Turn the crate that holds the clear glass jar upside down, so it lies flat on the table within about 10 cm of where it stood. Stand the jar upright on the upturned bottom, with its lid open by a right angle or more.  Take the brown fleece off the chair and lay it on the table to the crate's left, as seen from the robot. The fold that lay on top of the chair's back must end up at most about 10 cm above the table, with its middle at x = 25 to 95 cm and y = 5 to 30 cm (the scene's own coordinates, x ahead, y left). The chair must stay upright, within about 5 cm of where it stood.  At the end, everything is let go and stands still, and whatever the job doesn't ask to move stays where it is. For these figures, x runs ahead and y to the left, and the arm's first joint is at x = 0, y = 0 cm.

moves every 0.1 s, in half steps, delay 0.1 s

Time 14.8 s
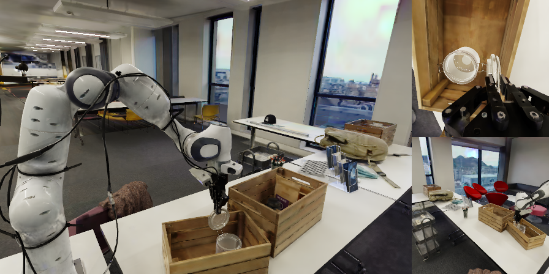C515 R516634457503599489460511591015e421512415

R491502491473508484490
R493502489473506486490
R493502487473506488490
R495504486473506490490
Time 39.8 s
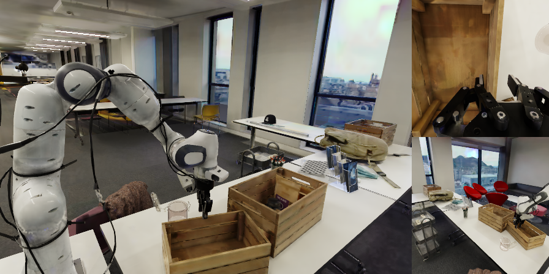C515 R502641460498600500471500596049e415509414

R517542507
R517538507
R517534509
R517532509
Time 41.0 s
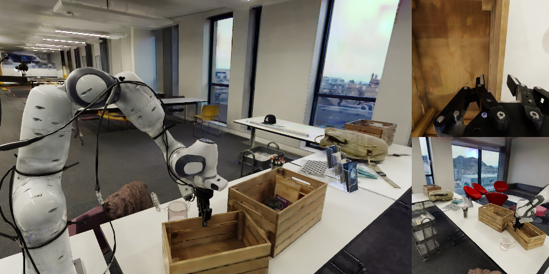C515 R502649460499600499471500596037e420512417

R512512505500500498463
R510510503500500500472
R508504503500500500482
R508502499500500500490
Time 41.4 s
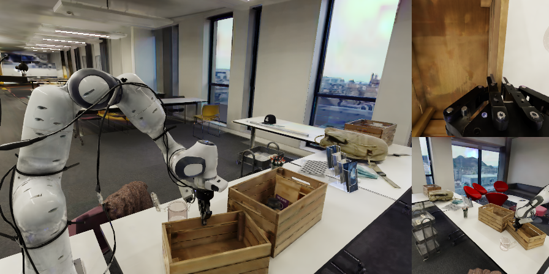C515 R503650460499600500472500596010e420512418

R508502499500500500490
R508502499500500500490
R508502499
R508502499
R508502499
R508502499
R508502499
R508502499
R508502499
R508502499
R508502499
R508502499
R508502499
R508502499
R504480498504500502490
R499458494508500501490
R493436491516498505490
R487412487523496506490
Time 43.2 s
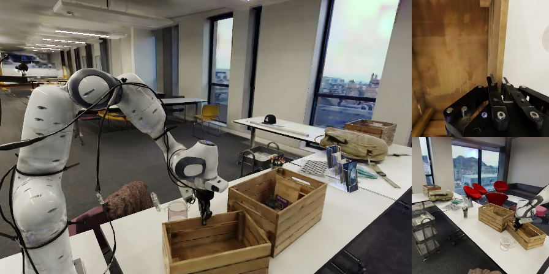C515 R503650460498600502472497596010e420512417

R481390486529492508490
R471374486533490509490
R463370493537488511490
R456368498541486511490
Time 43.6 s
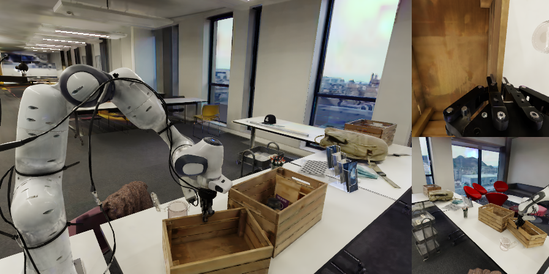C515 R503641457493598516471482594010e417509412

R454374502543486512490
R454378502545486512490
R456384502545486514490
R460386501545486514490
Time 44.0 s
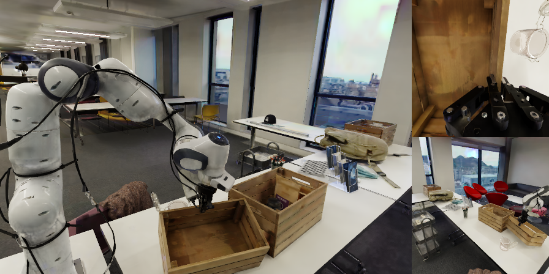C515 R500630457485592535468462587010e412507406

R464390503545486514490
R470392507546486516490
R475394508546486516490
R479396510546486516490
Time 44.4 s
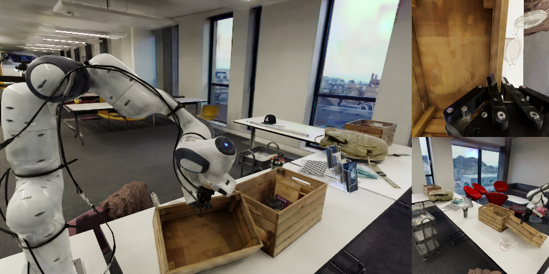C515 R496623456475582552468443575010e411506403

R485404511546486518490
R489414511546486520490
R491422511546486522490
R491428511548486522490
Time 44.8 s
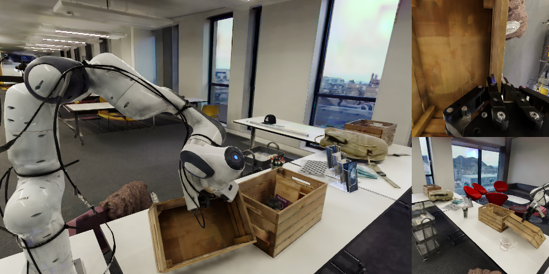C515 R493617456466568565471426561010e415507402

R493434513546486522490
R493436513546488522490
R495440512546488524490
R495442512546490524490
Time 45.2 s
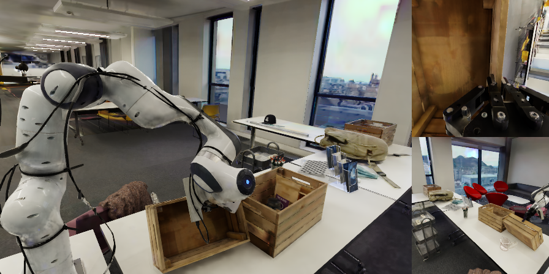C515 R493617456457551575476414545010e425512403

R495444512546490524490
R495446510546490524490
R495448510544492524490
R495450510540492525490
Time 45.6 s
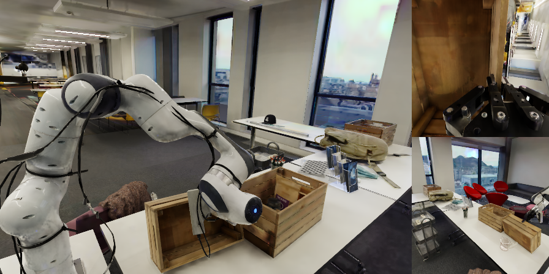C515 R493618456452532582484405528010e435518404

R493456511538492523490
R493464511536492523490
R491468513536492521490
R489470511534492521490
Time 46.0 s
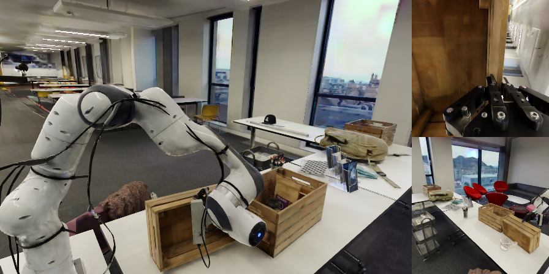C515 R493619457450517585492401514010e443524403

R489470509532492519490
R489470507530492518490
R489474507527492516490
R489478507523492514490
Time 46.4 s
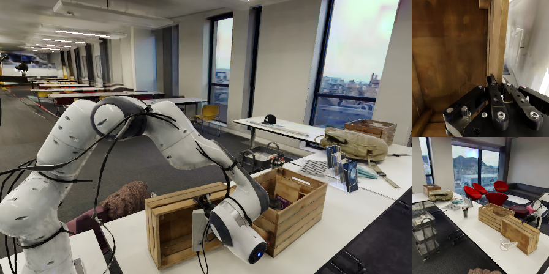C515 R493621457449504586498400504010e449530402

R487482507519492510490
R487484507513492509490
R487486507511492507490
R487486507506492505490
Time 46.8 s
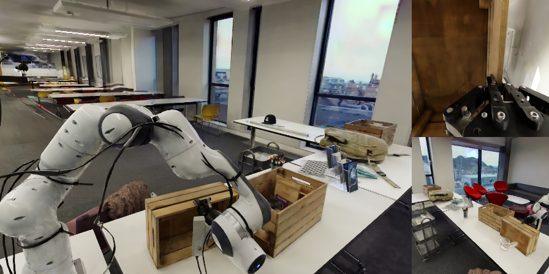C515 R494623457449498586501400498010e452534402

R487488509506492503490
R485492509504494504490
R485496509504494504490
R485500509504494504490
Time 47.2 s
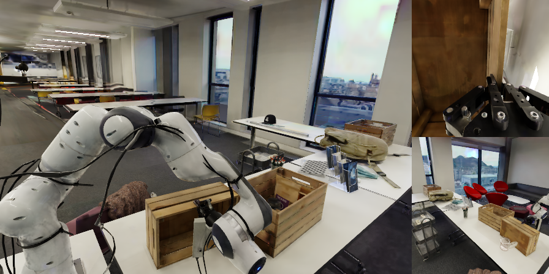C515 R494623457449497586501400497010e453535402

R485500509502492504490
R485500511502492504490
R483498511502492504521
R483498511502492504521
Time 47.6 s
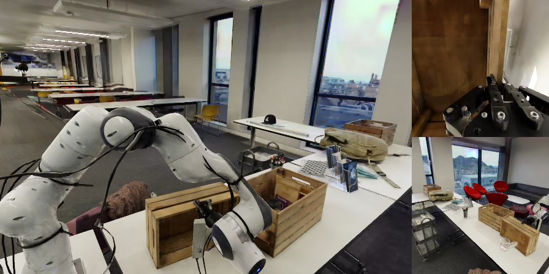C515 R494623457450496586501400496010e454536402

R483498511502492504520
R487496507500494504512
R490492503500494502500
R494488499
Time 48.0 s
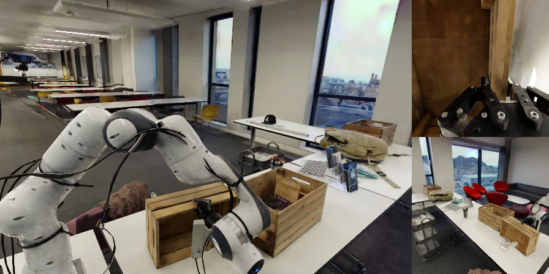C515 R492625459448495585502400495030e454537402

R496488496
R496492494
R496496494
R496498494
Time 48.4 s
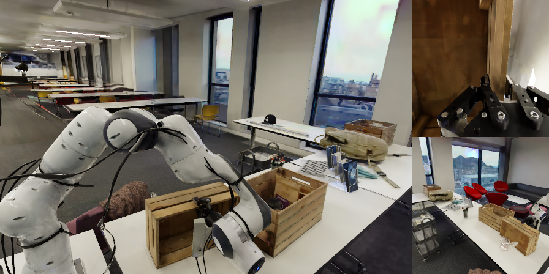C515 R492623459447494585502400495030e454537402

R496498496
hold
hold
hold
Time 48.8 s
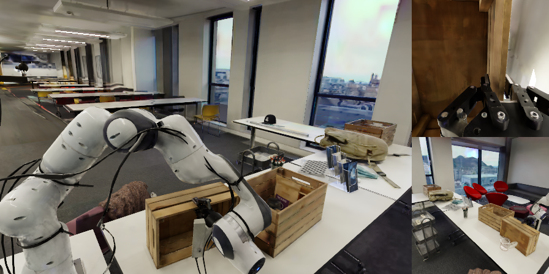C515 R492624458447494584503400495030e454537402

hold
hold
hold
hold
hold
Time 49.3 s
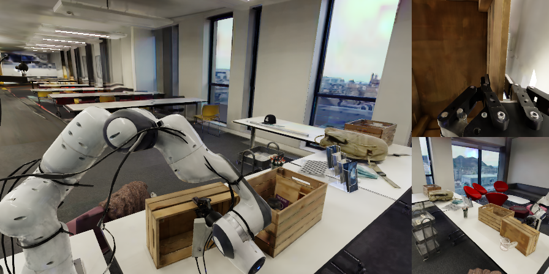C515 R492623458446495584503400496030e454536403

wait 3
R500508498496502496500
R504514496490504495500
R505520494485506491500
R508526495483508489500
R506538499485506489500
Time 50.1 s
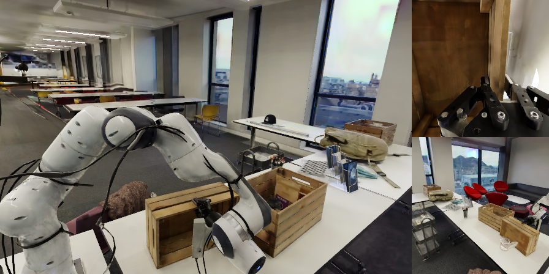C515 R492625457448499585501400499030e453535403

R504550502487506491500
R502564504491504493500
R502576504496502494500
R502580504496502494500
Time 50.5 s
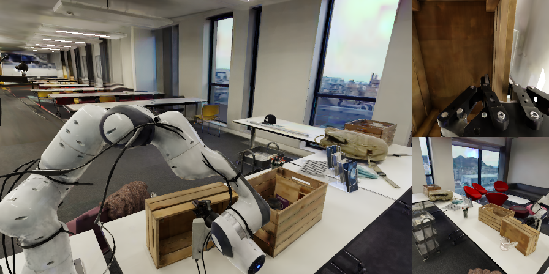C515 R493626456448502586500400502031e453535402

R502584504496502494500
R504584498496502494500
R507584493496502494500
R513584485496502494500
R518584474496502494500
R525582462496502494500
R532582451494502495500
R539580438494502495500
R544580430493502493500
R546580428491502493500
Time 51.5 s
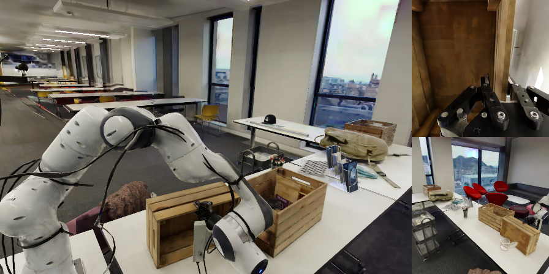C515 R495626452449500586500400501031e454536401

R548580426491500493500
R546580428492500495500
R546580432492498495500
R545580436492498497500
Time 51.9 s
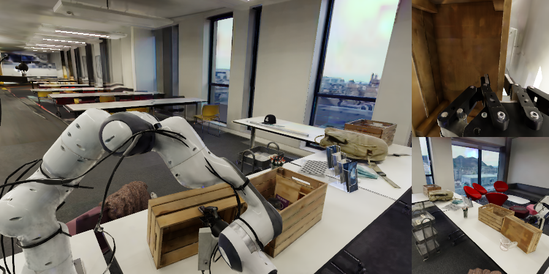C515 R500626444450501587499400501031e456539397

R543578438492498497500
R541576442492498497500
R541574444492498497500
R540572446492496499500
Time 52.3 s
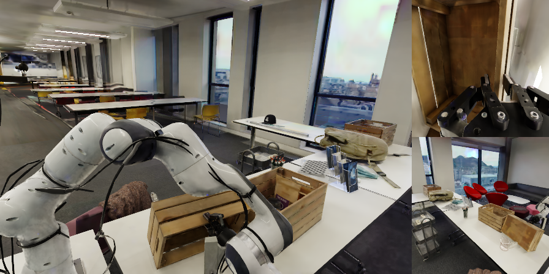C515 R504628435451503587498400502031e458543393

R540570448494496499500
R538568451496496498500
R536564453
R536558457
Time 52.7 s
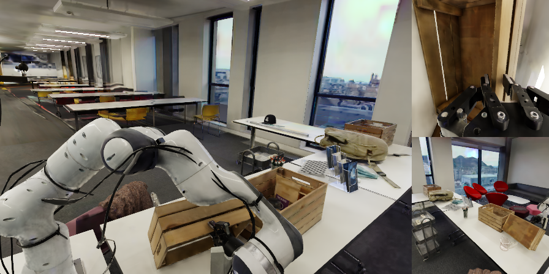C515 R508631428451505587497400504031e461548389

R535550459
R533546461498496500524
R533540463500496500524
R530538469500496504540
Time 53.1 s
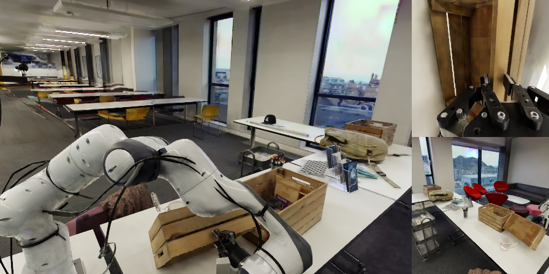C515 R512636422451507587497400506042e463553386

R526534476501494506533
R521536482499494510537
R519538488499494512528
R519544488497496514519
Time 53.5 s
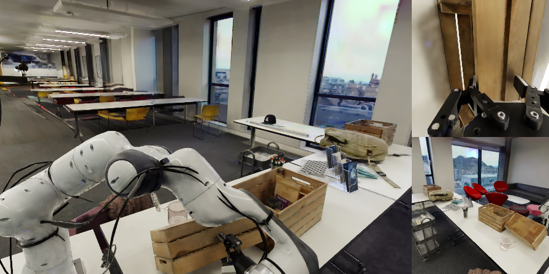C515 R515640419451508587501400509077e465559384

R521550488497496516510
R523552484499496516500
R525554484499496516500
R527558484499498514500
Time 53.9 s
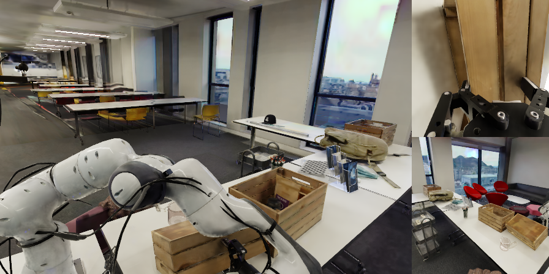C515 R516646416450507586508401513088e466566383

R527560486499498512500
R525554490499498510500
R525550492501498508500
R522542494500498504500
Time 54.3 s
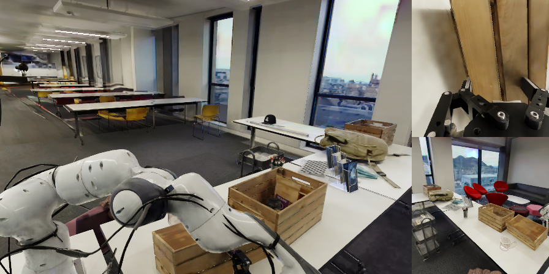C515 R518653413449508586512402516088e467574380

R520534494
R518528496502496500500
R516522497500496498500
R516518497
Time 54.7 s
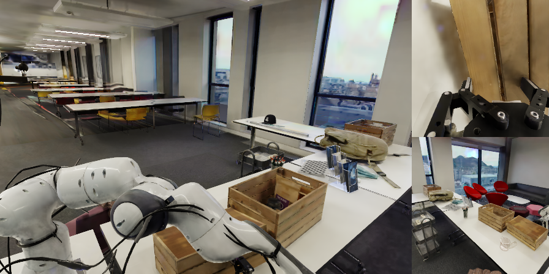C515 R520657412449510585513403519088e468579379

R514514497498496496500
R512514495496496496500
R511514493496496494500
R515516489491496493500
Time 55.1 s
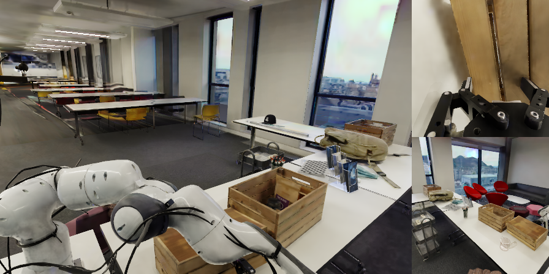C515 R521658411448512584511403521088e468580379

R517516487489496491500
R517516485487496491500
R517514485487496489500
R511514493489496491500
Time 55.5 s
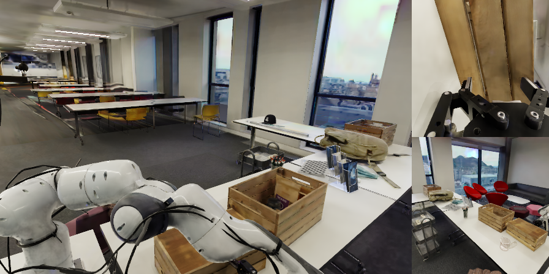C515 R522659408447518583508404526088e468580379

R510516499493498493500
R508518503496498494500
R506518503
R506520501
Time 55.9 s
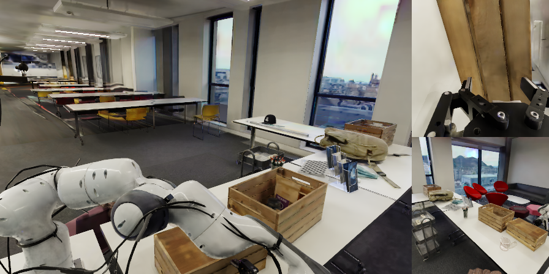C515 R523658408446520582507404528088e468579379

R506520501
R504516502
R502514502
R502510502
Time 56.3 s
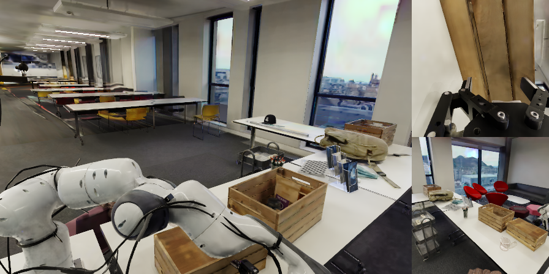C515 R523660408447522582506405530088e468579379

R500508502
R500506500
hold
hold
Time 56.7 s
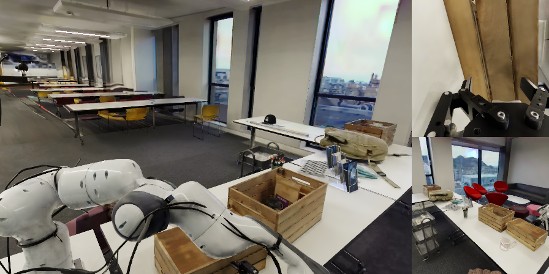C515 R523661408447523581505405530088e468580379

hold
hold
hold
hold
